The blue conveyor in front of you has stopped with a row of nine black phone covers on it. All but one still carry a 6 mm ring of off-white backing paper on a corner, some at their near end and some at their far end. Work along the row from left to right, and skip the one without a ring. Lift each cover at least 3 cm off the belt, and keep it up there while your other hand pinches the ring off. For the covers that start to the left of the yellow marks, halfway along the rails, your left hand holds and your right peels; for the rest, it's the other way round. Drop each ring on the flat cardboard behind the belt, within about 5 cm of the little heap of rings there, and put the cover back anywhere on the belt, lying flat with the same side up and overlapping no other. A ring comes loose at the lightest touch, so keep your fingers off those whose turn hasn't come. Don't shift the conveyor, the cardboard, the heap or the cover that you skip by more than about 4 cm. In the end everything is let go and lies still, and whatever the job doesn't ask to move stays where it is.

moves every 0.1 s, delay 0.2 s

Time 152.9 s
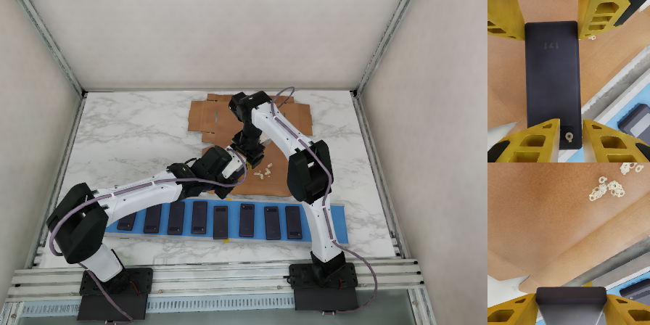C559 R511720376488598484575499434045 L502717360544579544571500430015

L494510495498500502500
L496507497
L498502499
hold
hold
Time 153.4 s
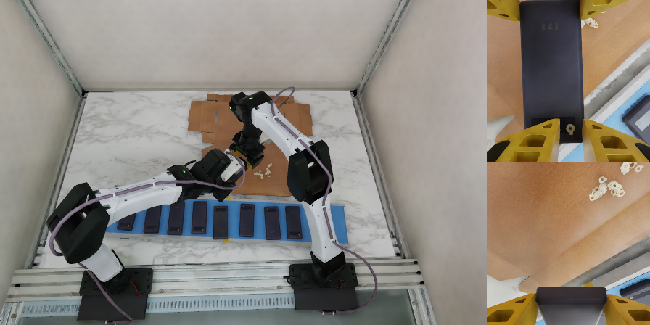C559 R511720376488598484575499434045 L500720359542580542571500430015

hold
L500501500
L500503500
L501505500
L501506500
L501506500500500500495
L500505500499500501495
L499505500499500501495
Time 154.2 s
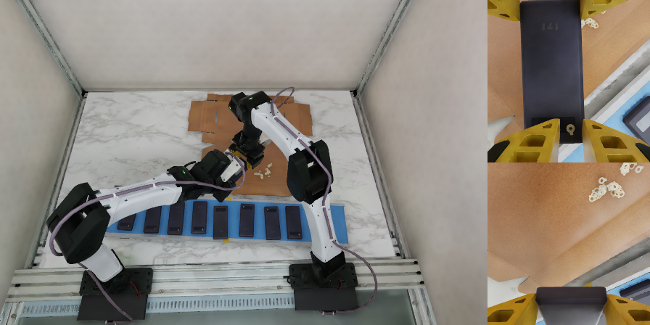C559 R511721376488598484575498434045 L500720359542580543571500430014

L499505500499500501495
R501499498 L499505500499500501495
L500505499
L500505499
L500505499
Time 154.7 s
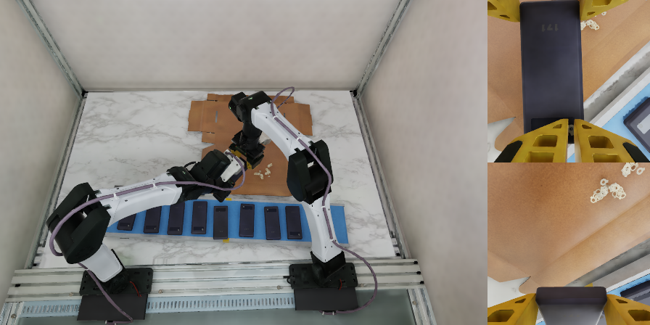C559 R511721376488598484575499434045 L500720359542580543571500430003

L500505498499501501506
R500499498 L498500497
R499499498 L497496496
R499499498 L494489494
R499499498 L493481492
R501499497 L492477492
R503499497 L491474491
R515500492500495500490 L493476493
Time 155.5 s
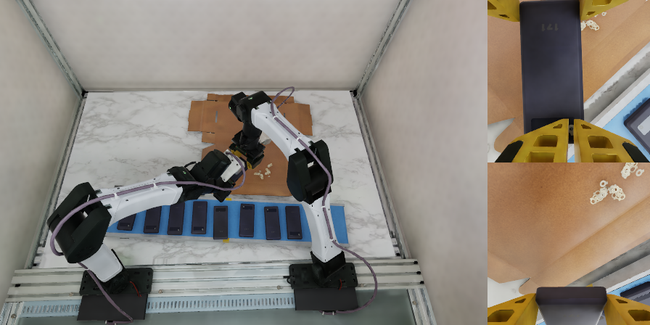C559 R510721376487598484575499434045 L500720359542580543571500430003

R527500488501491499490 L495476495
R545498481502484499490 L497476497
R554494483504481502490 L500473500503500497500
R564493481505476503490 L501472501503500496500
R568496478506472504490 L502471502504500496500
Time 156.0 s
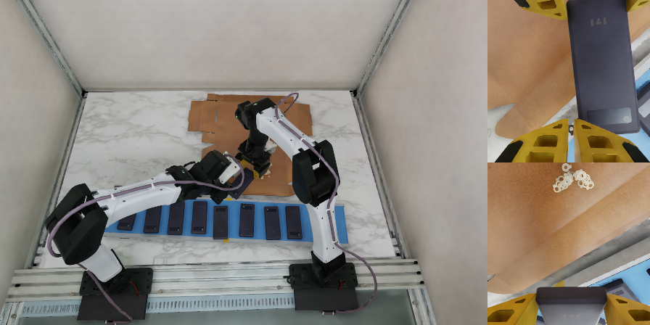C559 R518723367489596474580493440045 L498721356539583539571500429003

R572500475505468503490 L505474504504500496500
R575502473505466502490 L506484505503500497500
R574503475505465501490 L516498512
R573504475505465500490 L525508518
R566504478505468499490 L542514530
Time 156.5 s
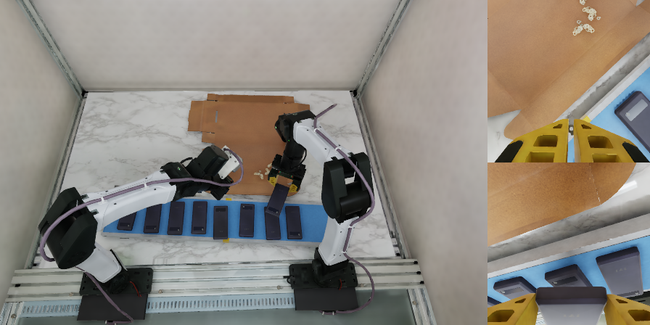C559 R547722352489594467595499468045 L499713358543580543571500429003

R560504480504470498490 L551524536498500502500
R546510488504475497490 L556528539498500503500
R536515493504480497490 L556529539498499503500
R524521500504486496490 L550536534498499503500
R518522504505490496490 L542545529497498503500
